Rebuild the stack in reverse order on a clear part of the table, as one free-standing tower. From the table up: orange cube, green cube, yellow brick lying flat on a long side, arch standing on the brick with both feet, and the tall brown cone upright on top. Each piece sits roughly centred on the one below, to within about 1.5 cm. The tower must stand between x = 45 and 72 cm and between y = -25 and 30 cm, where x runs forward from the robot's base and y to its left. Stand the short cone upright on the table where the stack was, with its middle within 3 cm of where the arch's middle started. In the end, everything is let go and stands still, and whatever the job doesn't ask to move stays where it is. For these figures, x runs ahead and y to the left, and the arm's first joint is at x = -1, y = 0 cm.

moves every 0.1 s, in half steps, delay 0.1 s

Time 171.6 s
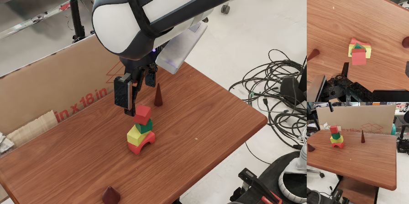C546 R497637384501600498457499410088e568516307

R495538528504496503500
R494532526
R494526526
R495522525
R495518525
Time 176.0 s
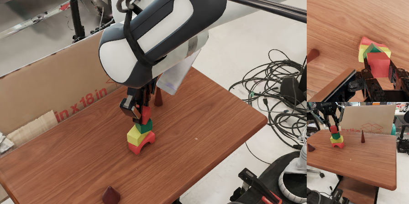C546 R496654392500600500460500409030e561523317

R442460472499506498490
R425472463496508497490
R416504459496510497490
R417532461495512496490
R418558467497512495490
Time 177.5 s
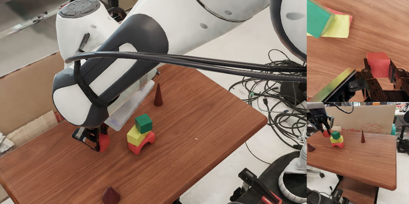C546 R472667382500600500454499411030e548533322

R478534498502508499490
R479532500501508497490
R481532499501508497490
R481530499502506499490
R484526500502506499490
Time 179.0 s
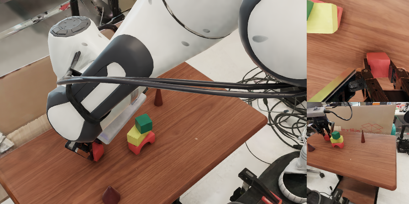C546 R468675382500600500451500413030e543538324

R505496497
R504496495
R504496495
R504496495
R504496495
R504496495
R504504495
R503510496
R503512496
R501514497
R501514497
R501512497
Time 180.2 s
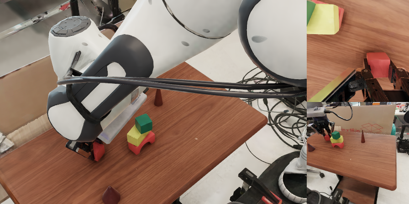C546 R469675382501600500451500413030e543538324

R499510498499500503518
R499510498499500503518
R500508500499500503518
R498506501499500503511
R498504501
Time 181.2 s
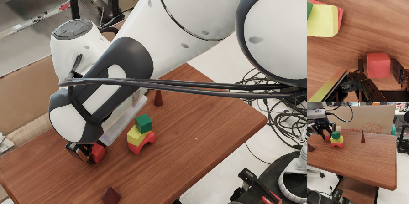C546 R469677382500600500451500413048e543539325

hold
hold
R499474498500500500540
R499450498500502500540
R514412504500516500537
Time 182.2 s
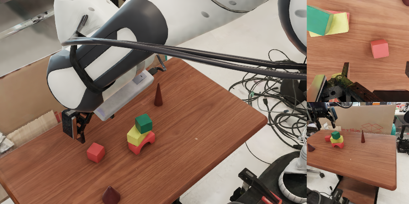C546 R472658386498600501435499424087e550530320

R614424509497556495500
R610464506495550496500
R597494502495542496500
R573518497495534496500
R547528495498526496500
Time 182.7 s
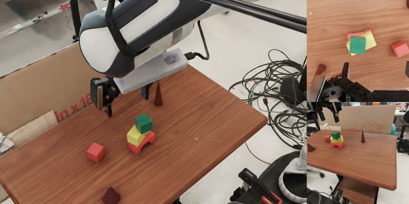C546 R490648391499600500416499445087e560522314

R527528495500520500500
R516526496500516500500
R512522500500514500500
R509520504502512499500
R508520507502512499500
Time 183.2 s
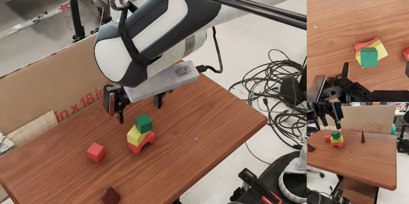C546 R495653390499600499412499453087e560522315

R507520505502512499500
R507518505501512497500
R507516505499510498500
R505510504500508500500
R503504505502508499500
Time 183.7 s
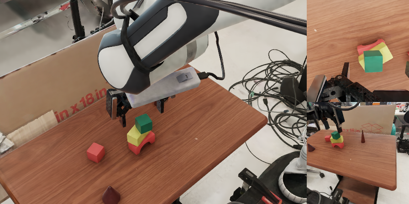C546 R497657390500600499410499456087e559523316

R502500504502506499500
R502498504502506499500
R501498502502506499500
R503516505502500499500
R506534506501492497500
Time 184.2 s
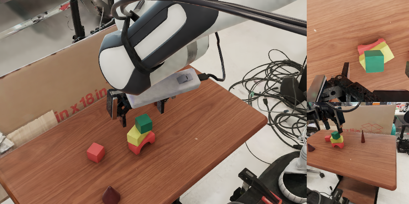C546 R497657391499600500410499457087e559523317

R505532504501492497485
R503526505501492497485
R501514506502494499474
R501504506502494499485
R501500506500494500472
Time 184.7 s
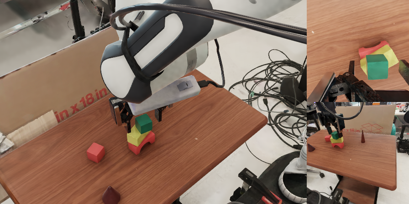C546 R497662391500600500410500456068e558525318

R501498506499494498481
R501498506499494498460
R501498506499496498460
R500498504499498498460
R499500503499498498465
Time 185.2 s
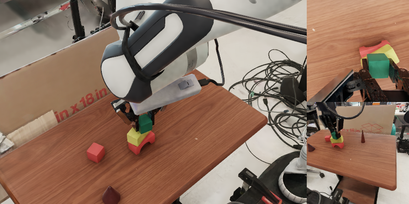C546 R497662391500600500411500454032e557525318

R501500502499500498470
R502502499499500498470
R502502499499500498470
hold
hold
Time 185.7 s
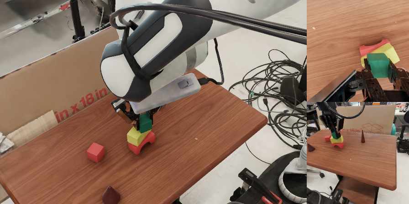C546 R497662392500600500411500453029e557525318

hold
hold
R499480498500508500490
R498462496500516500490
R480452493500532500490
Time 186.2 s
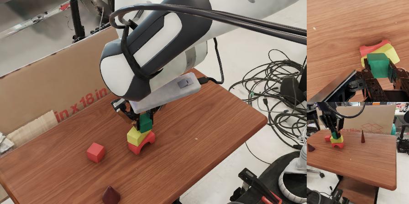C546 R497661392500600500411500454029e557525318

R465448485500546500490
R448456476501554502490
R438468470503558501490
R434484467501560502490
R435494469500560500490
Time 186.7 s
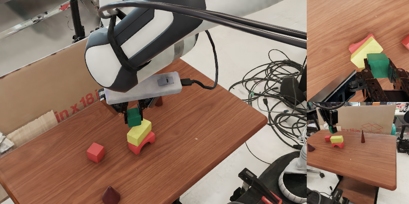C546 R490655390500600500402500478029e556524316

R436506474500560500490
R435516476500562500490
R434526479499562503490
R434532479499562503490
R451524486499546503490
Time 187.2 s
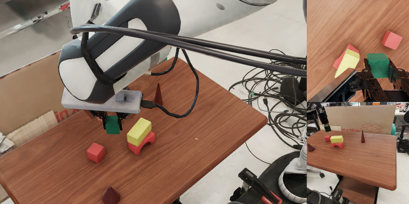C546 R480657385501600500401501513029e551527315

R455526488499542503490
R459524491499540503490
R460524490499540503490
R466518491500532504490
R470516491500526504490
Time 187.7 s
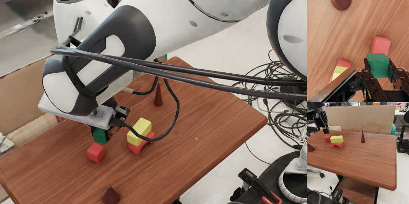C546 R474662383502600500406502535029e546530316

R474514494500520504490
R475514495500520504490
R475516495502518504490
R474518494502518504490
R473518492502518504490
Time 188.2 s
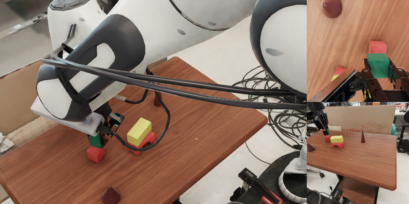C546 R472664383502600499410502543029e543533316

R476514493501516506490
R477508496501512506490
R481504499501510506490
R484500500503508505490
R484500500503508505490
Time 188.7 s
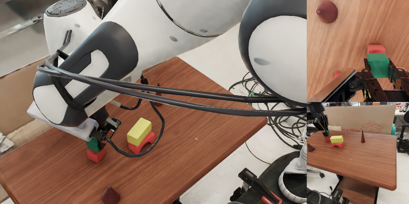C546 R471667382503600499412503547029e541534316

R485500497503508505490
R487500498503506505490
R492500498
hold
hold
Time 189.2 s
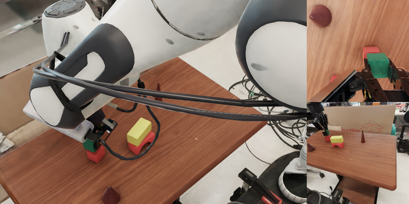C546 R469666382501600500413500549029e541534315

R504500498
R505500497
R504500498
R503500496
hold
hold
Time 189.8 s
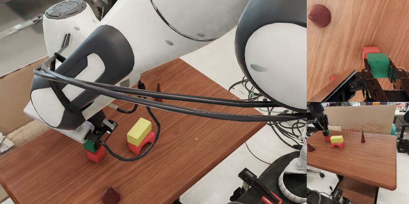C546 R469667382500600500413500550029e540534315

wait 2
R502500499
R504504500
R504506500
R504510500
R503510501
R501510502
R499510503498500501518
R499508503498500501518
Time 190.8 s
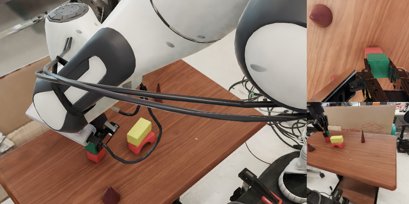C546 R470668382500600500413500550029e540534315

R497508504498498501518
R497506504498498501511
R497506504
R497506504
R498506505
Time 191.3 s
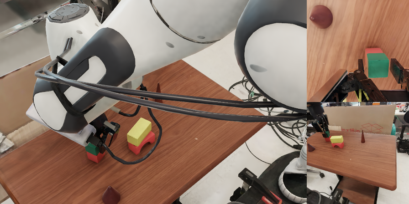C546 R470668381500600500414500550047e540534315

R498504505
R497502504
R495500503
R495498503
R496498500
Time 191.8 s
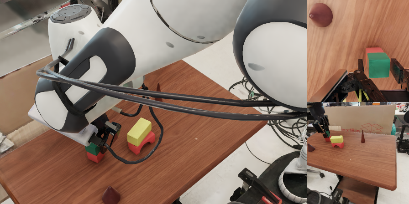C546 R470669382500600500413500549047e540535316

R498476501500500500540
R500452500500500500540
R518418504499502498537
R539390504498504496527
R571394509498504496518
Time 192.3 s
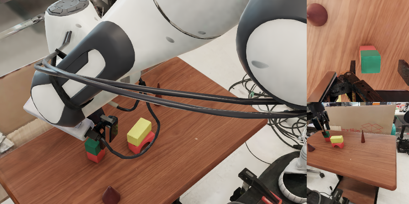C546 R468664384498600500413498549074e542534316

R594410515500504496509
R606438511499502494500
R613480507498502492500
R609506504498502492500
R601522502499502494500
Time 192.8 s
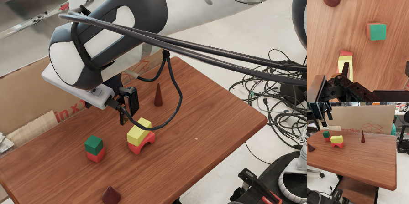C546 R479653389498600500415498552087e550527314

R574518498
R557520496
R542520493
R535522493
R531522494
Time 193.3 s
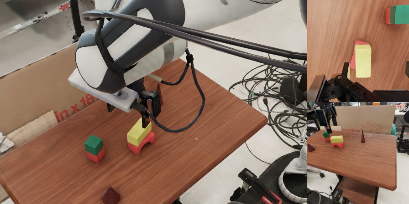C546 R490658391500600499415500553087e552526315

R528522496
R526522497
R521520497
R521520497
R519518497
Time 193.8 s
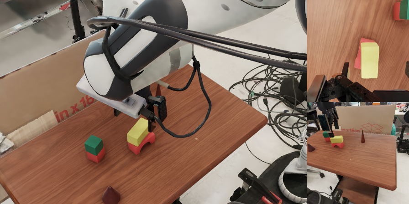C546 R493662391500600500415500552087e552527316

R518516495
R515510494
R512506493
R511502494
R510500493
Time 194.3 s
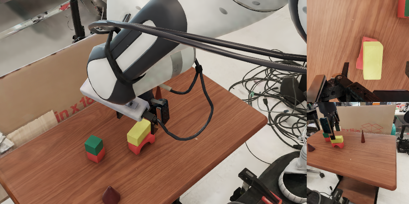C546 R494664392500600500415500552087e551527317

R508500493
R508498493
R505494497
R504492498
R504492498
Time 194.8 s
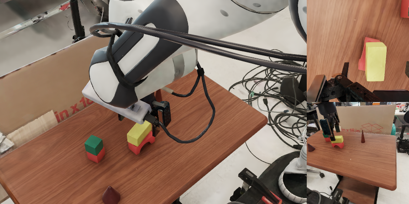C546 R495665391500600500415500553087e551527317

R501492497
R501496497
hold
hold
hold
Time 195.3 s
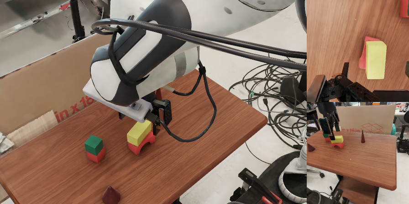C546 R495664391500600500415500553087e552527316

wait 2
R499518498499502498500
R499536498
R500536500499502498485
R497532504500502500485
R495524507502502499474
R493516508503502501484
R493512508503502501472
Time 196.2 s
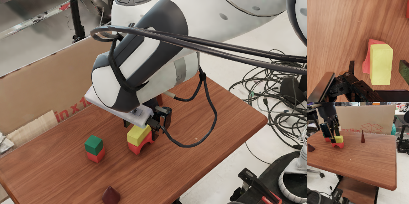C546 R496667390500600499415501553068e551528317

R493510508503502501481
R494510506500502500460
R495508503500502500460
R493506504500500500460
R494502506500500500466
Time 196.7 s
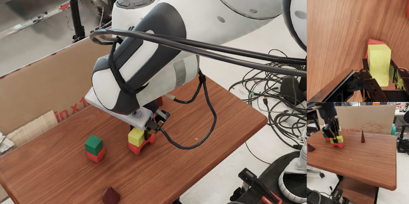C546 R496668390500600500415500553032e550528318

R496500505500500500470
R496500502500500500470
R498500501500500500470
hold
hold
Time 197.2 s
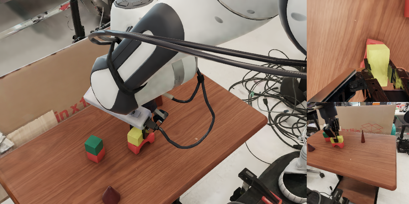C546 R495668391500600500415500553029e550529318

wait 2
R499478498
R499458498
R473426488499498498490
R449400473499496498490
R429408461498494496490
R422428458498496496490
R431454460500496496490
